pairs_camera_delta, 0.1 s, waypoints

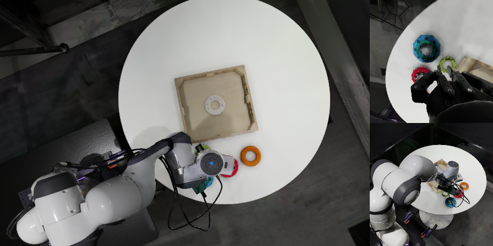R 86 150 1319, 0 7 100, -55 -83 6, 27. Camera 1387, 0 -7 -100

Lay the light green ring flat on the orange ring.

position x=+7 y=-5 z=+7 rotation rx=+0.0 ry=+0.0 rz=-0.8 grip=+1
